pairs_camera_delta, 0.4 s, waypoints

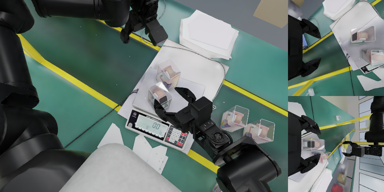R 77 -9 650, -47 -57 68, 86 -48 18, 83. L -31 -243 748, -12 19 98, -86 48 -20, 84. Camera 884, 0 -36 -93

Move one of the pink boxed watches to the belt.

R: position x=-9 y=-5 z=+34 rotation rx=+0.2 ry=-0.1 rz=-0.3 grip=-1 | L: position x=-1 y=+0 z=+0 rotation rx=+0.2 ry=+0.3 rz=-0.2 grip=-1
